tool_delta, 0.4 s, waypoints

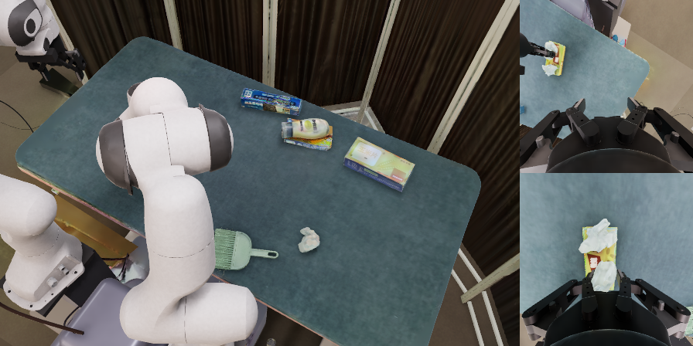R -287 1123 748, 0 100 -1, 95 0 -30, 42. L -547 897 890, -1 100 0, -100 -1 0, 84. Camera 1179, 1 84 54, 100 -1 0

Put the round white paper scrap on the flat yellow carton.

R512495508500501501460 L500500501500500501501
